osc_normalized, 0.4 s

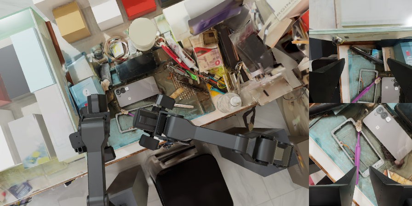R 285 75 69, 22 22 -95, 73 -69 0, 23. L 301 266 132, -3 25 -97, 100 -3 -4, 82. Camera 265 73 1220, 6 -3 -100, -37 -93 0

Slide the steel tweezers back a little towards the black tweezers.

[0.055, -0.184, -0.041, -0.076, 0.029, 0.097, 0.48, 0.000, 0.000, 0.000, 0.000, 0.000, 0.000, -0.93]
